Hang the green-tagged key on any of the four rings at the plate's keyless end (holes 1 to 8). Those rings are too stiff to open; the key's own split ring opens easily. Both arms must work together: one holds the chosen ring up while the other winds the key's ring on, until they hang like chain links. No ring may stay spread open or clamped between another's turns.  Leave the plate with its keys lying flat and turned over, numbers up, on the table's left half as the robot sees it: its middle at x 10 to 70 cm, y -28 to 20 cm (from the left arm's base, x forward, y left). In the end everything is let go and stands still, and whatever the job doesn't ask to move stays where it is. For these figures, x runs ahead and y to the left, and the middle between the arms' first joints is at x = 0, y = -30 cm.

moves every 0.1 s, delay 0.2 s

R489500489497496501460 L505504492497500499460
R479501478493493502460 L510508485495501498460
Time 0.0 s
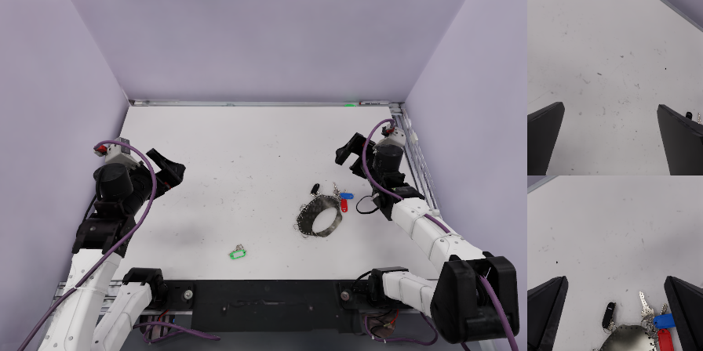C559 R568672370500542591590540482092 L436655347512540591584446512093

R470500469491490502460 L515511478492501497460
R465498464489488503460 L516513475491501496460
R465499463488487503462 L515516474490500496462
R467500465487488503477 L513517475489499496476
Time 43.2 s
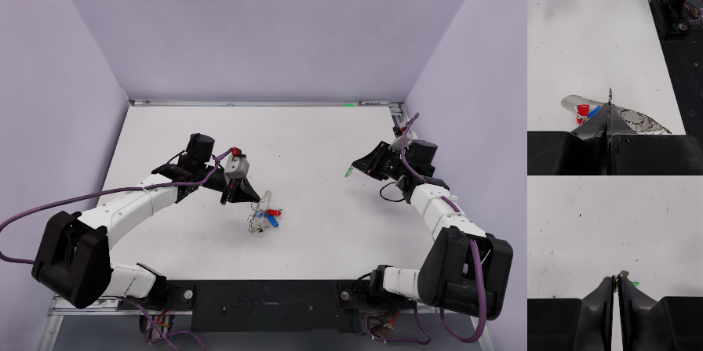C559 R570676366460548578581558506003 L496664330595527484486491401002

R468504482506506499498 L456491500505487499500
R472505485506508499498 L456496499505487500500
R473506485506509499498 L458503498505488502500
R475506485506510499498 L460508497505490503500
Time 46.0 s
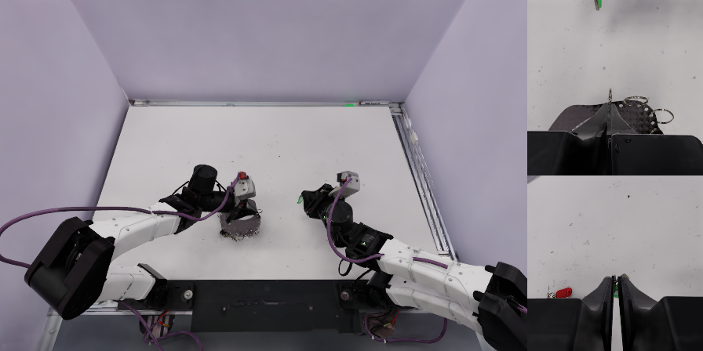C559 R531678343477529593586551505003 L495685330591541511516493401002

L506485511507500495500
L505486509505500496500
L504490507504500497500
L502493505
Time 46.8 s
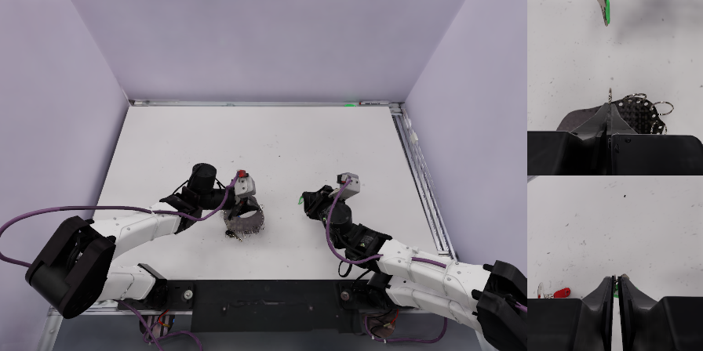C559 R531679343479528593586550504003 L497683333592536514516498401002

L500499499
hold
L500501498
L500501498
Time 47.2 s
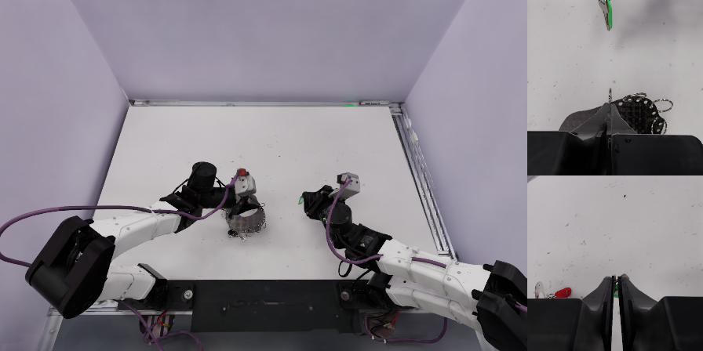C559 R531679343479528593586550504003 L497681334592536514516499401002

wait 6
R496502499 L501502500492499499500
R492503497501500500498 L502502501485499498500
R489504496502501501498 L504502502479498497500
R489501497504503502498 L504503502476498496500
R491498500505505503498 L504503501475497495500
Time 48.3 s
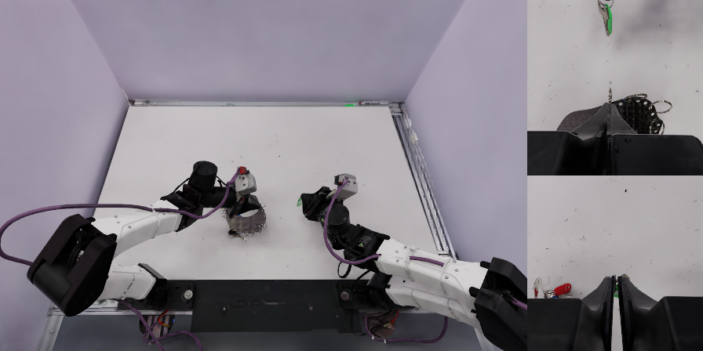C559 R529681341477530593587549506003 L498682333593536512516492402002

R492496501506506503498 L504503500474497495500
R493495502506507504498 L504502500474497494500
R493495501507507504498 L505500502475497494500
R493495501506507504498 L505498503475497493500
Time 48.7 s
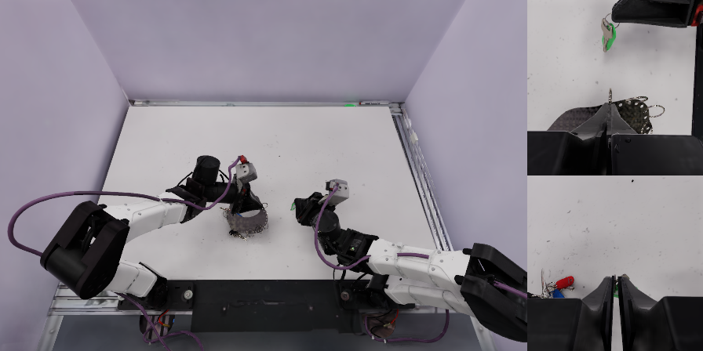C559 R525683339477529593587548507003 L499683334593535507519468407002

R493495501506506504498 L506498503475497493500
R493495501506506504498 L506497503476498493500
R492494502506506504498 L506497503476498493500
R492495501506506504498 L506497503477498493500
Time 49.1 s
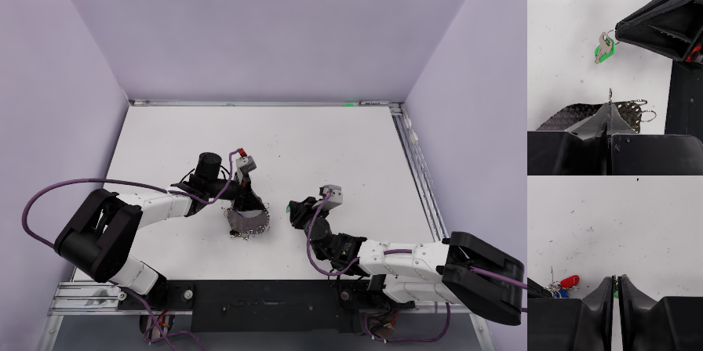C559 R521685338479526594587548507003 L501685335594533502521445419002

R493494502506506504498 L505497503479498493500
R494491502505506504498 L504496502483498494500
R495490503505506505498 L504496502483498494500
R494490503505506505498 L504496503482498494500
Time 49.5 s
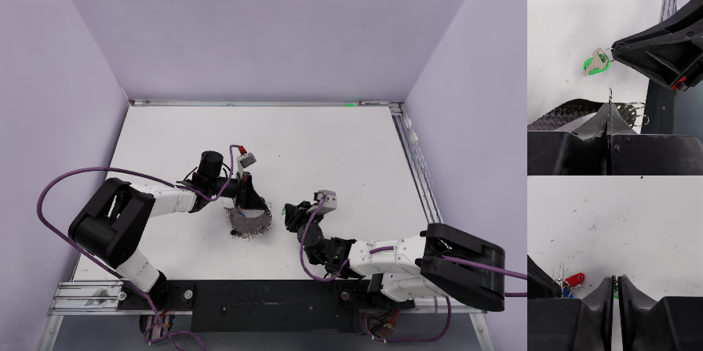C559 R518687337480523595588548507003 L502686335596529498521427435002

R494490504504505504498 L503497503486498494500
R495490504504505504498 L503498504484498495500
R495487505504504505498 L503498503482497494500
R495486505504504505498 L502498502486498495500
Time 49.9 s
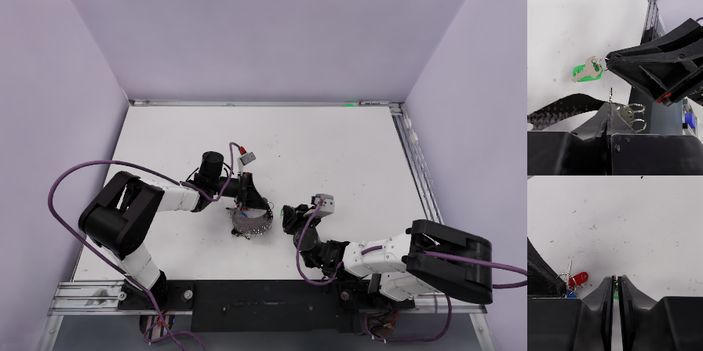C559 R517688336482521596588547506003 L504686335597524496519416448002

R495487505503503504498 L501499502491499496500
R496488504502503504498 L499498501496500498500
R496488504502503503498 L498498500
R496489504502503503498 L498500501
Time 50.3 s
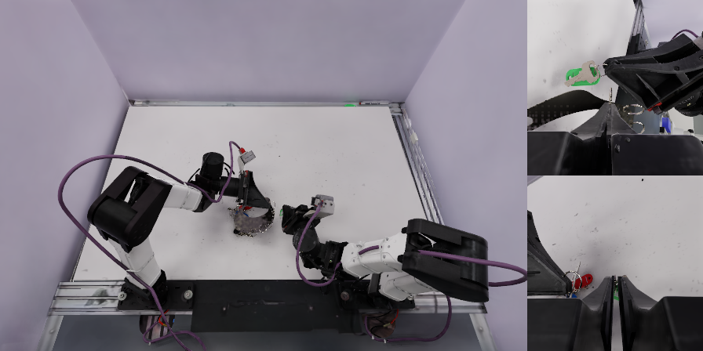C559 R517688336483519597587549506003 L505685336598520495517410460002

R497489505502503503498 L498501501
R498491504502502502498 L498501501
R500495502
R501498501
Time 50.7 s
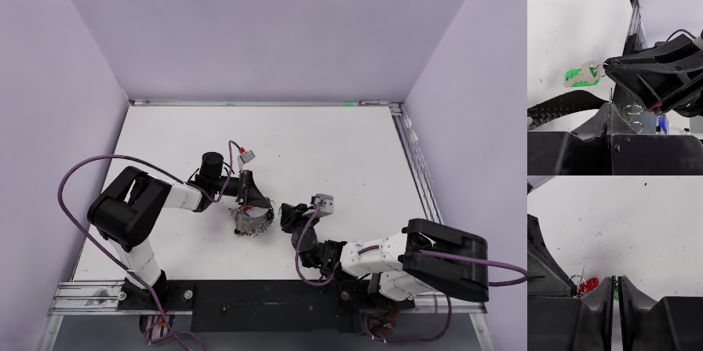C559 R516686337484518597586550505003 L505685336598520495516409461002

hold
L500502500
hold
hold
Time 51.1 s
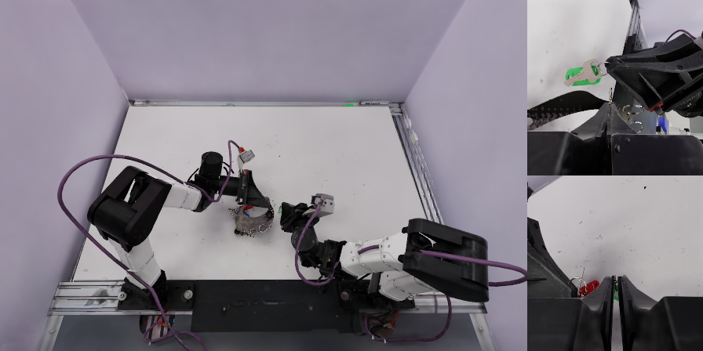C559 R516685337485517597586551505003 L504685336598519495516409461002

hold
hold
hold
hold
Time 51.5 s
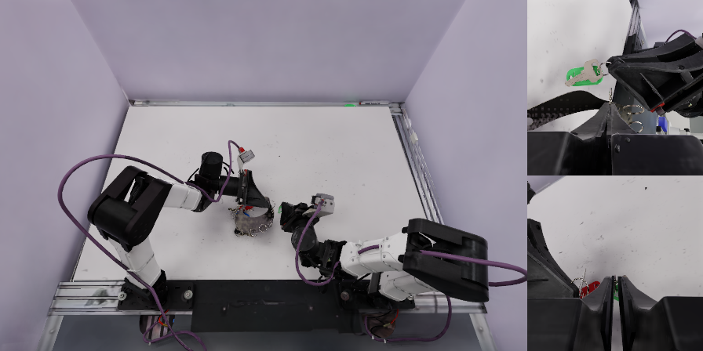C559 R516685337485517597586551505003 L504685336598519495516409461002

L502502499498499498500
L504503498496499497500
L506504497494499495500
L507504494493500495500
L507503493493500494500
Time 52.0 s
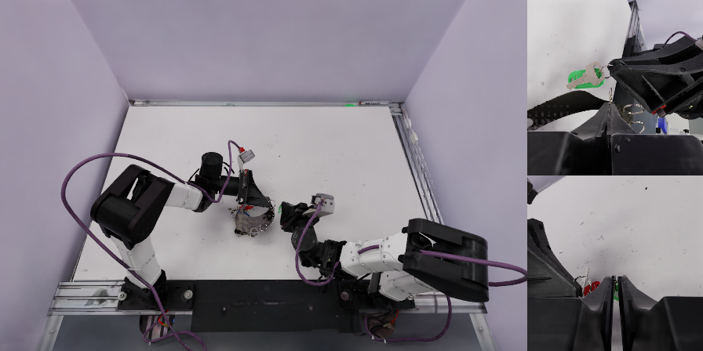C559 R516685337485517597586551505003 L505685337598518495515409462002

L507501492492500494500
L508501489492501494500
L509501487492501494500
L508501487493502496500
